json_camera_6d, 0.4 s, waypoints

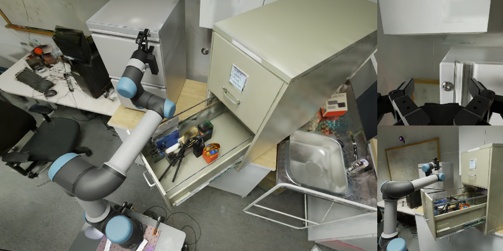R -177 -393 854, 24 -88 40, 4 43 90, 85. Camera 1150, 0 -57 -82
{"arm": {"position": [-0.177, -0.393, 0.854], "rotation": [0.970, 0.201, -0.141, 0.043, 0.426, 0.904], "gripper": 0.085}}

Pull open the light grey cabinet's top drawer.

{"arm": {"position": [-0.174, -0.408, 0.866], "rotation": [0.970, 0.199, -0.141, 0.044, 0.427, 0.903], "gripper": 0.085}}
